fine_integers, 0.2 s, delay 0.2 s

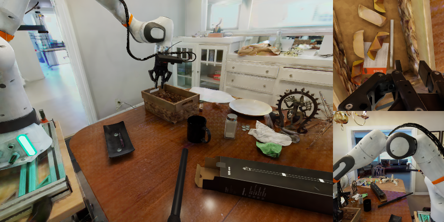R 617 70 154, -20 1 -98, -96 21 20, 32. Camera 134 -689 454, 51 73 -46, 80 -59 -6
61738,7048,15354,18669,-23203,-1994,3153

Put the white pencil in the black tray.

63023,10030,8634,18841,-22916,-2879,3070
